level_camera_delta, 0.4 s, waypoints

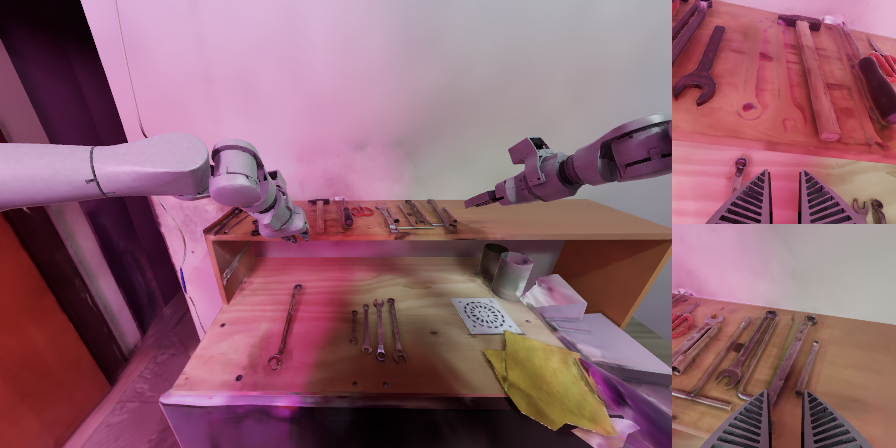R 383 235 650, -21 55 81, 97 1 25, 27. L -103 314 604, 14 70 70, 98 -20 0, 24. Base. Camera 611, 0 41 91, 100 1 0

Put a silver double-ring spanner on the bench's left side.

R500500500500500500501 L481485501502500501501 B500500500
